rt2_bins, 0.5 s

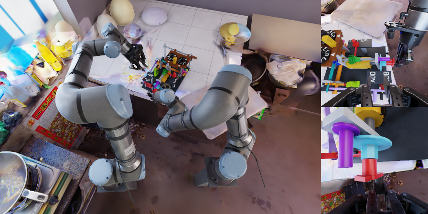R 494 66 33, 46 30 -84, -45 -73 -51, 16. L 607 106 222, -11 -51 -85, -85 49 -18, 29. Camera -122 18 1068, 47 0 -89, -4 -100 -2

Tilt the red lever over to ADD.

0 128 128 128 128 128 128 255 125 136 122 128 128 125 172
